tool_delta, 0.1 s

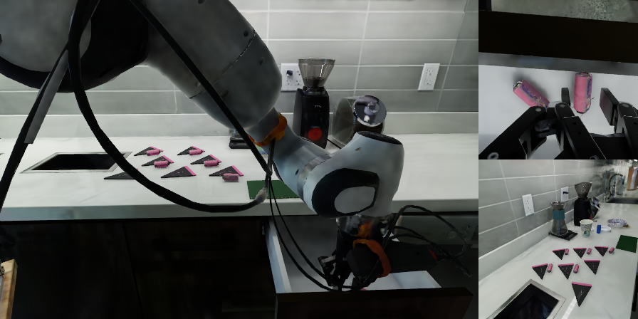R 229 469 403, 0 100 -1, -99 0 -11, 37. Camera 351, 0 38 93, 100 0 0

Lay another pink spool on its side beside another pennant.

R497501499500499500499
